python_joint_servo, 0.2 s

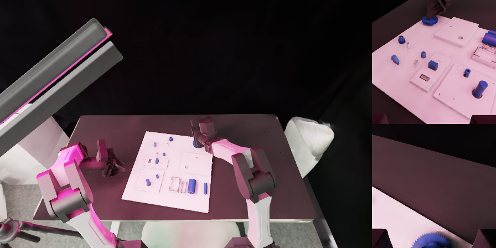R joints 19 119 77 4 0 0, 506 -74 42, 75 26 -61, 33 -94 0, 29. L joints 28 111 76 -65 61 101, 347 286 76, 33 -82 -48, -93 -38 0, 28. Camera -89 2 882, 65 -1 -76, -3 -100 -1
right.servo_j([0.338, 2.075, 1.346, 0.072, 0.000, 0.002])
right.gripper.move(0.029)
left.servo_j([0.483, 1.943, 1.324, -1.130, 1.066, 1.768])
left.gripper.move(0.028)

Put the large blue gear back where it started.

right.servo_j([0.332, 2.082, 1.318, 0.115, 0.006, 0.000])
right.gripper.move(0.000)
left.gripper.move(0.029)
